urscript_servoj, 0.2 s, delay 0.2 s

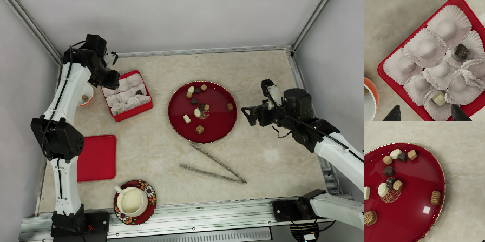R joints 19 74 50 -15 -10 7, 351 -248 183, 66 40 -63, 36 -91 -20, 90. L joints -12 137 138 -75 2 7, 510 290 138, 25 -8 -97, -32 -95 -1, 50. Camera -10 37 927, 40 -2 -92, -6 -100 0
servoj([0.3288, 1.2956, 0.8665, -0.2667, -0.1671, 0.1252]) # right
rq_move(0) # right
servoj([-0.2097, 2.3954, 2.4040, -1.3163, 0.0291, 0.1167]) # left
rq_move(115) # left

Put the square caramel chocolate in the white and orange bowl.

servoj([-0.3556, 2.3534, 2.3082, -1.2002, 0.0083, 0.0368]) # left
rq_move(114) # left
